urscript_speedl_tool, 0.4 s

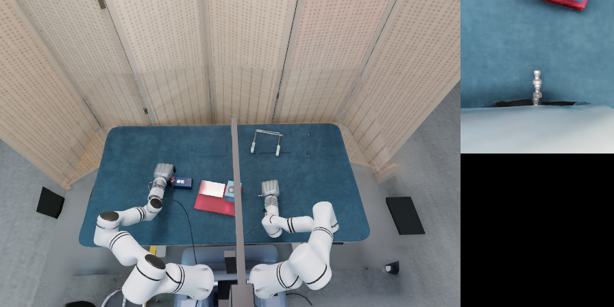R 200 1265 524, -17 99 -1, -6 0 100, 9, tips -12 99 105, -33 115 132, -34 87 88, -48 86 75, -63 84 62. L -286 1239 601, 35 94 -2, 6 0 100, 81, tips 12 84 129, 28 154 138, 35 91 91, 42 91 65, 60 93 55. Camera 1300, 1 85 52, 100 -1 0

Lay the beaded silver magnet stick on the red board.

speedl(in_tool([0.097, -0.106, -0.018, 0.05, 0.01, -0.25]), a=5) # right
rq_move(255) # right
set_thumb([0.000, 0.000, 0.000]) # right
set_index([0.000, 0.000, 0.000]) # right
set_middle([0.000, 0.000, 0.000]) # right
set_ring([0.000, 0.000, 0.000]) # right
set_little([0.000, 0.000, 0.000]) # right
speedl(in_tool([0.000, 0.000, 0.000, 0.00, 0.00, 0.00]), a=5) # left
rq_move(65) # left
set_thumb([0.000, 0.000, 0.000]) # left
set_index([0.000, 0.000, 0.000]) # left
set_middle([0.000, 0.000, 0.000]) # left
set_ring([0.000, 0.000, 0.000]) # left
set_little([0.000, 0.000, 0.000]) # left
